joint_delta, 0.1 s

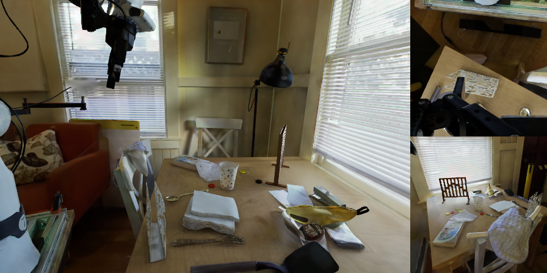R joints 6 -36 17 -129 2 77 13, 259 117 443, -23 -23 -94, -14 97 -20, 86. Camera 263 -510 438, 39 89 -23, 92 -40 2

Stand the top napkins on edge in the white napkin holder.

R486554525492475564541496
